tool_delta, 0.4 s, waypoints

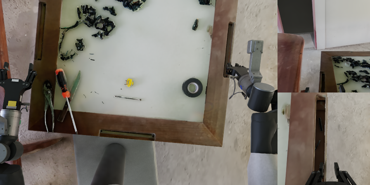R 403 956 83, 4 90 43, 100 0 -9, 24. L -355 777 62, 5 25 97, 100 0 -6, 70. Camera 965, 3 100 -2, 100 -3 0

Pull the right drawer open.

R498532503500500498501
